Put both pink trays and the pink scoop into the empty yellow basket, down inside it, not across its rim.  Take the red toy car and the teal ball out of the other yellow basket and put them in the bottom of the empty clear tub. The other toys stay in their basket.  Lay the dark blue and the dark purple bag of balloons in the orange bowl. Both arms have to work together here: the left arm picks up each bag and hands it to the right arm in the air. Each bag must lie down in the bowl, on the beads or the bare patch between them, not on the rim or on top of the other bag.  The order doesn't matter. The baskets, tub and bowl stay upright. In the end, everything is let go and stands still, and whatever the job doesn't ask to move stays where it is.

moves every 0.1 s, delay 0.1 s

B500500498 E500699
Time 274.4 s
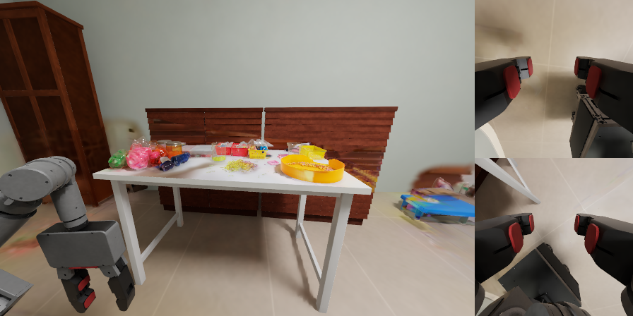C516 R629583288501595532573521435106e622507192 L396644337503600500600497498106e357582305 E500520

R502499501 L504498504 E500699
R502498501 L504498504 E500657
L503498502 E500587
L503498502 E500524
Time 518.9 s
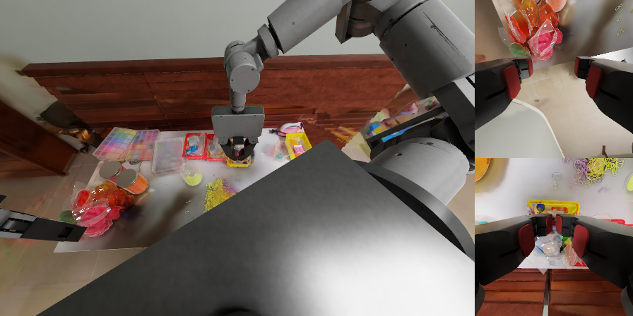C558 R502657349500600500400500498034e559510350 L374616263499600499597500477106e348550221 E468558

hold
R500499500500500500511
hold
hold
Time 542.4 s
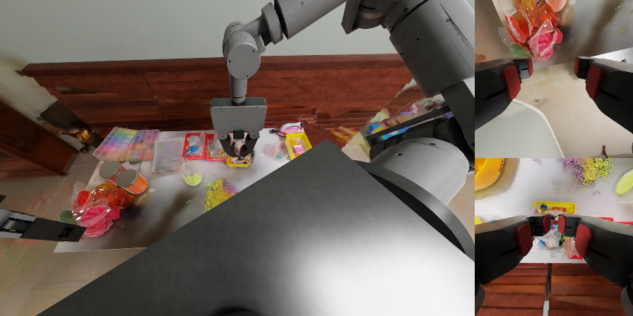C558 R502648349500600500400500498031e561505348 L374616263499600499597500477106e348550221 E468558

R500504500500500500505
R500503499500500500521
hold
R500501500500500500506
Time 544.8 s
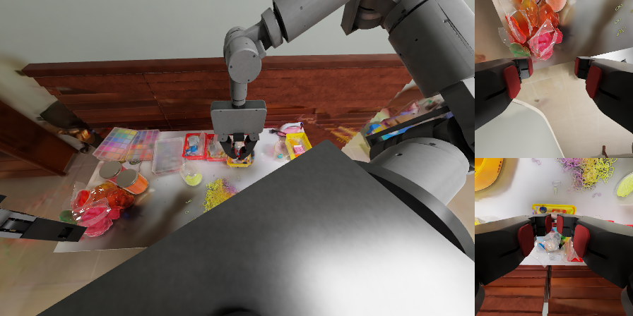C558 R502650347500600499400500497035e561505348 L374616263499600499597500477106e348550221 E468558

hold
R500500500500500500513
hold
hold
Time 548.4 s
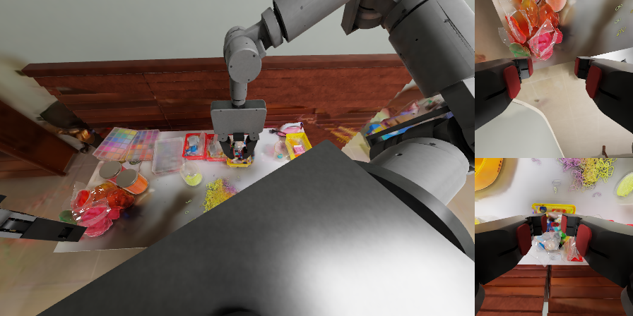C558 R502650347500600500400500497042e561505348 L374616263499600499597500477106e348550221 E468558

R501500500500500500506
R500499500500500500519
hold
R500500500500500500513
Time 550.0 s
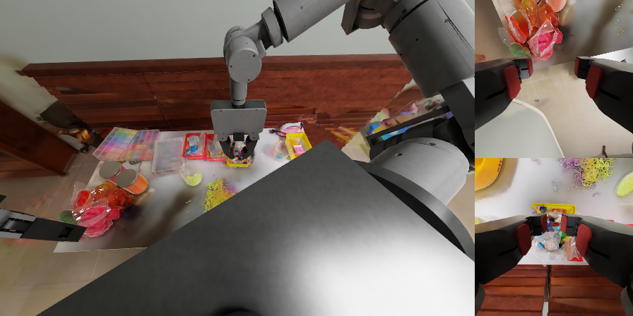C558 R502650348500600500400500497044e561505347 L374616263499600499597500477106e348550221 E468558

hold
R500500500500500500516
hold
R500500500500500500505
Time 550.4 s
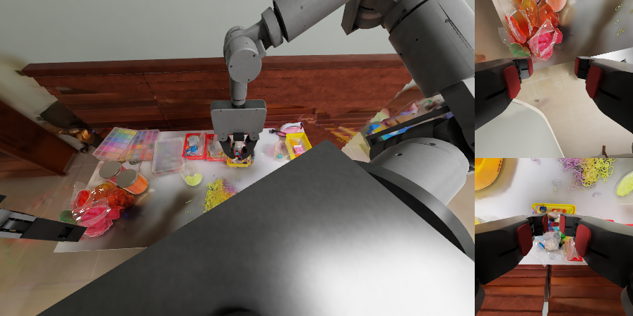C558 R502650348500600500400500497029e561505347 L374616263499600499597500477106e348550221 E468558

R500500500500500500523
hold
R500499500500500500511
R500499500500500500509
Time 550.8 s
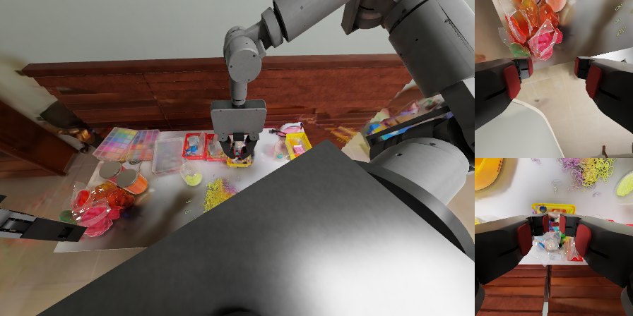C558 R502650348500600500400500497040e561505348 L374616263499600499597500477106e348550221 E468558

hold
R500500500500500500519
hold
hold
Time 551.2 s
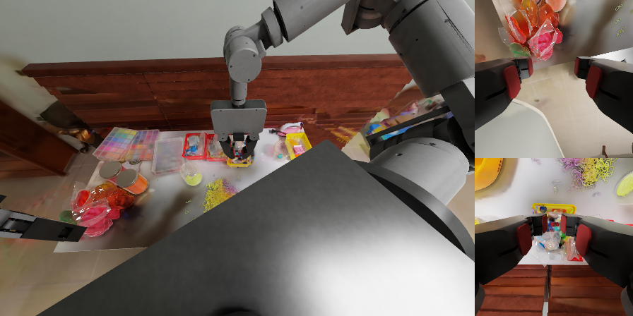C558 R502650348500600500400500497029e561505348 L374616263499600499597500477106e348550221 E468558

R500500500500500500520
hold
R500500501500500500505
R500500500500500500517
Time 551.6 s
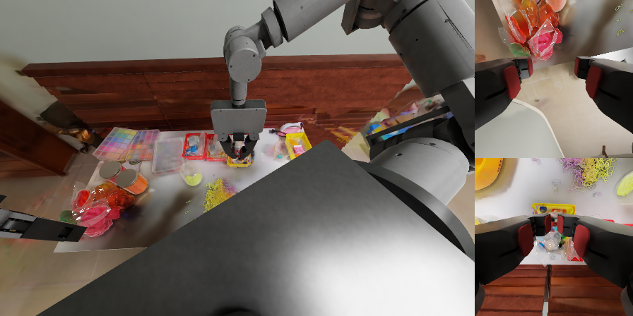C558 R502650348500600500400500497025e561505347 L374616263499600499597500477106e348550221 E468558

hold
R500500500500500500513
hold
hold
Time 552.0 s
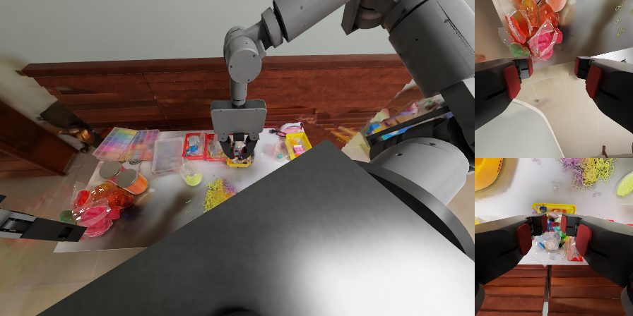C558 R502650348500600500400500497031e561505348 L374616263499600499597500477106e348550221 E468558

R500499500500500500518
hold
hold
R500500500500500500522
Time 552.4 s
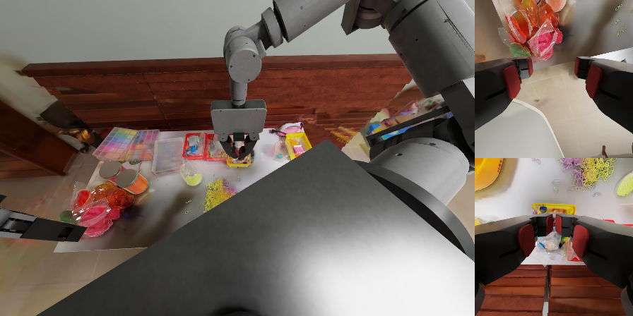C558 R502650348500600500400500497031e561505348 L374616263499600499597500477106e348550221 E468558

hold
R500500500500500500509
R500500500500500500515
hold
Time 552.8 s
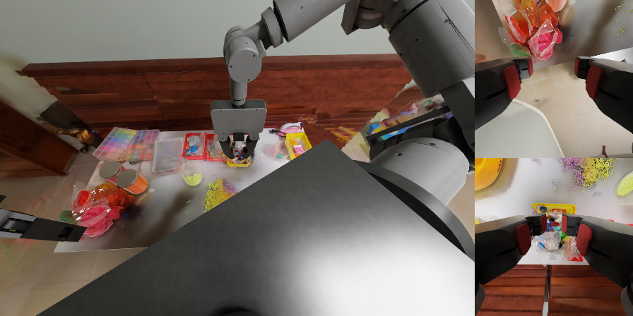C558 R502650348500600500400500497034e561505348 L374616263499600499597500477106e348550221 E468558

R500500500500500500513
hold
hold
R500500500500500500519
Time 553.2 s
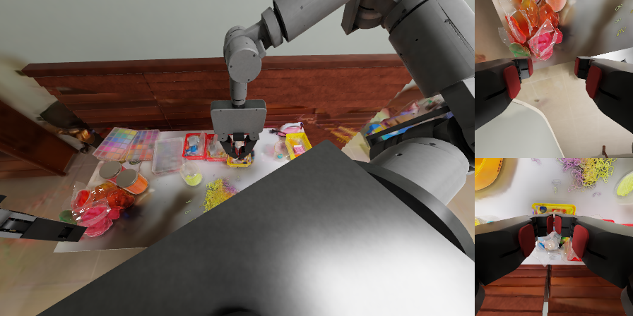C558 R502650348500600500400500497030e561505348 L374616263499600499597500477106e348550221 E468558

hold
hold
R500499500500500500522
hold
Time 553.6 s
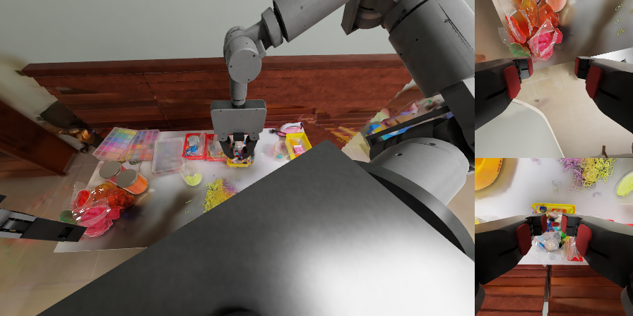C558 R502650348500600500400500497041e561505348 L374616263499600499597500477106e348550221 E468558

R500500500500500500505
R500500500500500500516
hold
R500500500500500500515
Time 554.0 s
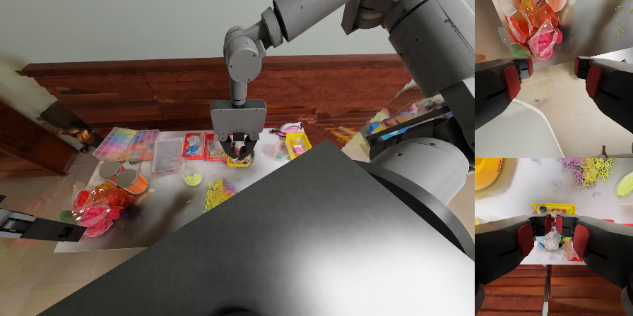C558 R502650348500600500400500497033e561505348 L374616263499600499597500477106e348550221 E468558

hold
hold
R500500500500500500518
hold
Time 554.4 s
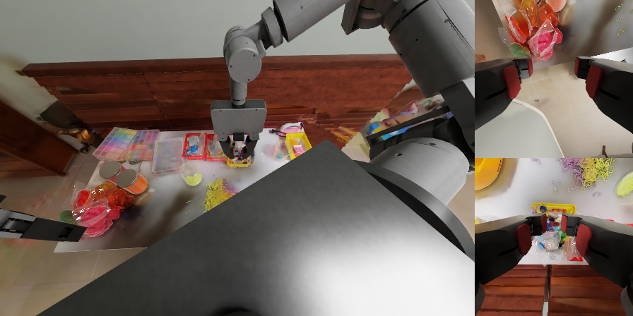C558 R502650348500600500400500497044e561505348 L374616263499600499597500477106e348550221 E468558

hold
R500500500500500500526
hold
R500500500500500500509
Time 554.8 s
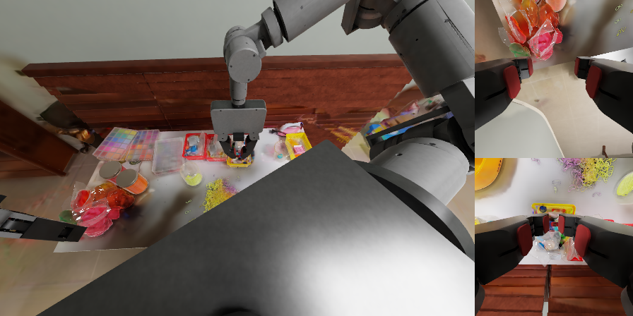C558 R502650348500600500400500497031e561505348 L374616263499600499597500477106e348550221 E468558

R500500500500500500512
hold
R500499500500500500518
hold
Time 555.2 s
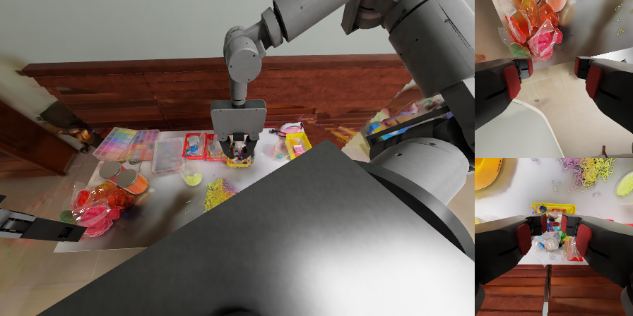C558 R502650348500600500400500497044e561505348 L374616263499600499597500477106e348550221 E468558

hold
R500500500500500500520
hold
R501500500500500500507
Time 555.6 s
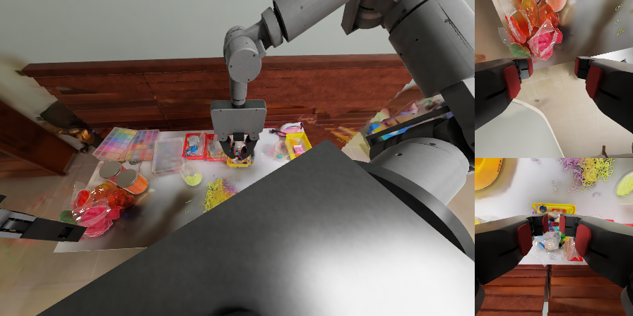C558 R502650348500600500400500497030e561505348 L374616263499600499597500477106e348550221 E468558

R500500500500500500520
hold
R500500500500500500509
R500500500500500500508
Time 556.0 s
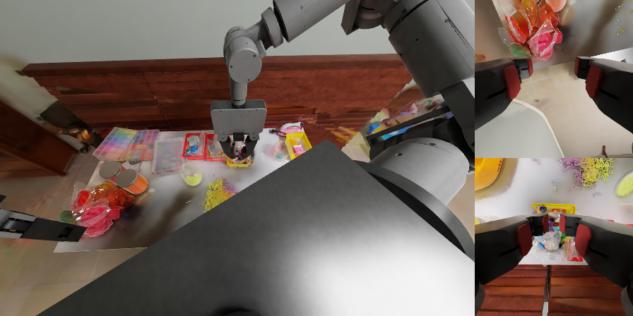C558 R502650348500600500400500497041e561505348 L374616263499600499597500477106e348550221 E468558

hold
R500500500500500500517
hold
hold
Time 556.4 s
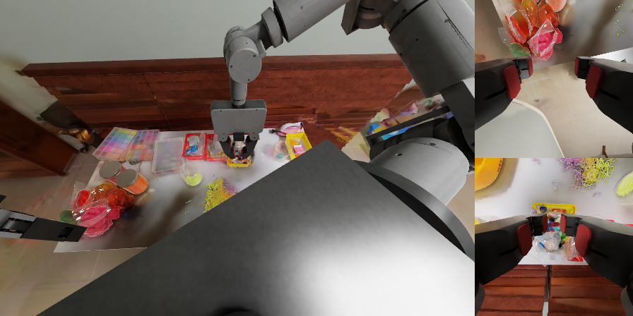C558 R502650348500600500400500497029e561505348 L374616263499600499597500477106e348550221 E468558

R500499500500500500522
hold
R500500500500500500507
R500500500500500500520
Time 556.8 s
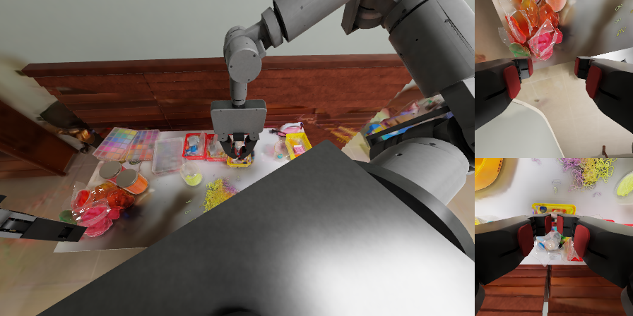C558 R502650348500600500400500497034e561505348 L374616263499600499597500477106e348550221 E468558

hold
R500500500500500500514
hold
hold
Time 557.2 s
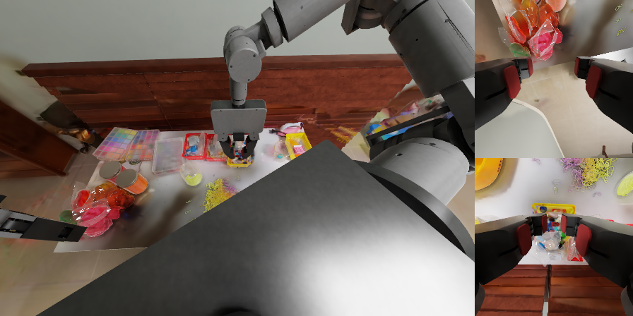C558 R502650348500600500400500497029e561505348 L374616263499600499597500477106e348550221 E468558

R500500500500500500517
hold
R501500500500500500506
R500500500500500500520
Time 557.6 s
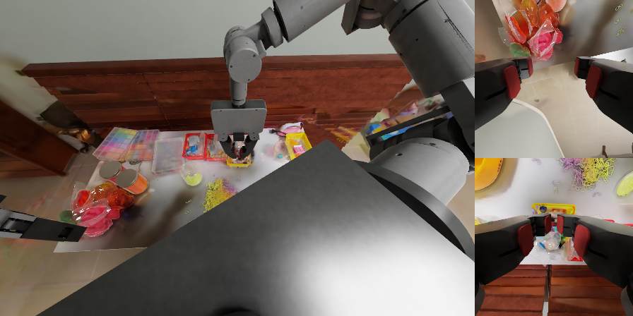C558 R502650348500600500400500497034e561505348 L374616263499600499597500477106e348550221 E468558

hold
R499500502500503500513
R499501504500505500505
R500501505500505500500
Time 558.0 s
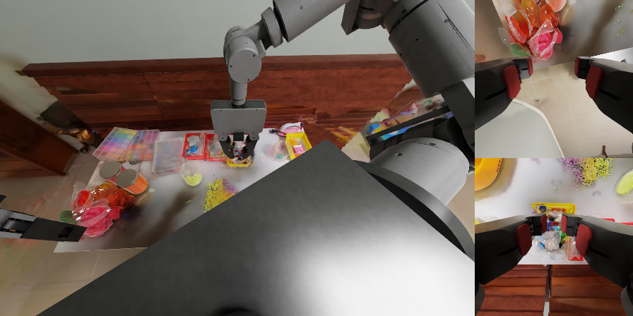C558 R502650348500600500400500500031e561505348 L374616263499600499597500477106e348550221 E468558

R499501506500505500517
R499501503500503500500
hold
R501500500500500500525
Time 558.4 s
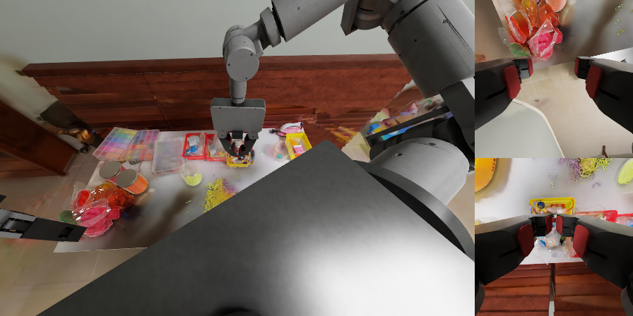C558 R501650351500600500400500505033e560506348 L374616263499600499597500477106e348550221 E468558

hold
R500500500500500500511
R500500500500500500505
hold
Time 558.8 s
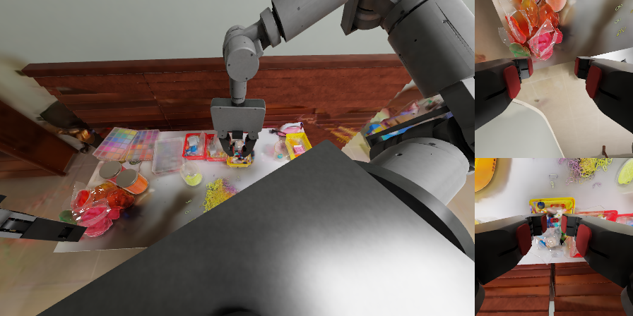C558 R501650351500600500400500505031e560506348 L374616263499600499597500477106e348550221 E468558

R500499500500500500517
hold
R500500500500500500505
R500500500500500500519
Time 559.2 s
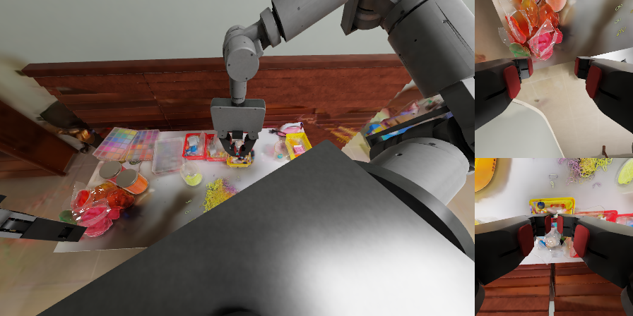C558 R501650351500600500400500505036e560506348 L374616263499600499597500477106e348550221 E468558

hold
R500500500500500500512
hold
hold
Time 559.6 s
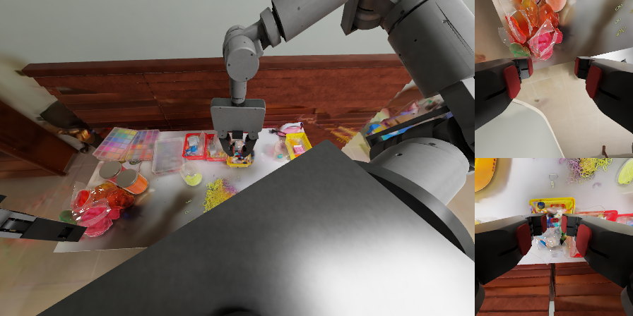C558 R501650351500600500400500505031e560506348 L374616263499600499597500477106e348550221 E468558

R500500500500500500520
hold
R500500500500500500505
R500500500500500500518
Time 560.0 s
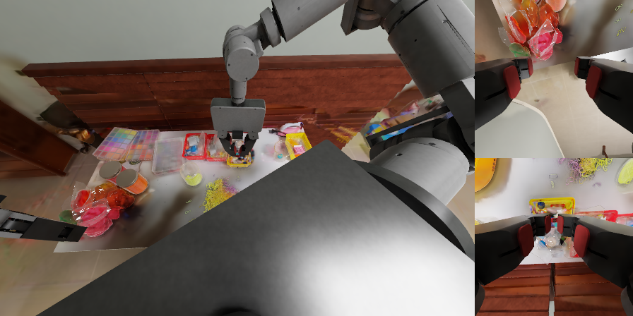C558 R501650351500600500400500505037e560506348 L374616263499600499597500477106e348550221 E468558

hold
R500499500500500500512
hold
hold
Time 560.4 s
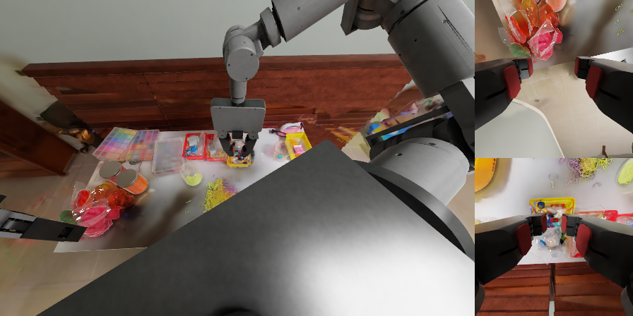C558 R501650351500600500400500505031e560506348 L374616263499600499597500477106e348550221 E468558

R500500500500500500520
hold
hold
R500500500500500500520
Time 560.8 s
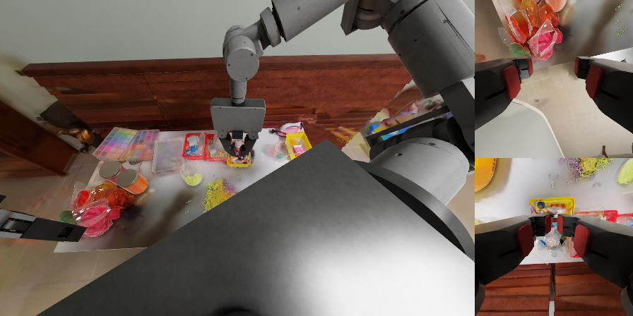C558 R502650351500600500400500505036e560506348 L374616263499600499597500477106e348550221 E468558

hold
R500500500500500500511
R500500500500500500505
hold
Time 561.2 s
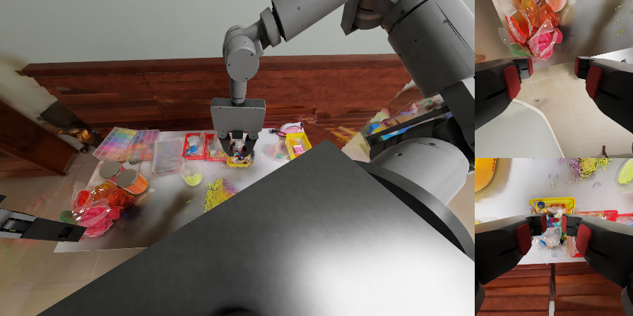C558 R502650351500600500400500505032e560506348 L374616263499600499597500477106e348550221 E468558

R500500500500500500518
hold
R500500500500500500505
R500499500500500500518
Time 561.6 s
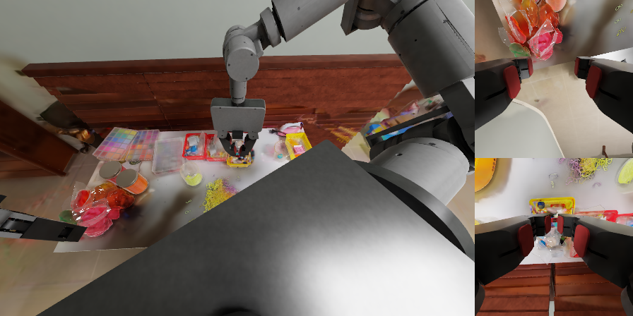C558 R502650351500600500400500505027e560506348 L374616263499600499597500477106e348550221 E468558

hold
R500500500500500500512
hold
hold
